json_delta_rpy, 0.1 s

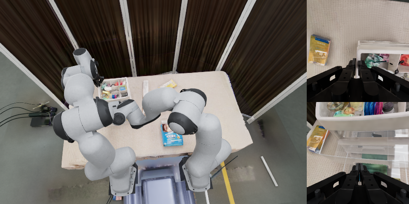R 372 302 149, 50 30 -81, 24 -95 -20, 1. L 556 405 241, 2 1 -100, 13 -99 -1, 5. Camera -147 25 1226, 48 -1 -88, -5 -100 -2

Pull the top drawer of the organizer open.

{"right": {"position": {"x": -1.1, "y": -2.2, "z": 0.5}, "grip": 0.00}, "left": {"grip": 0.00}}
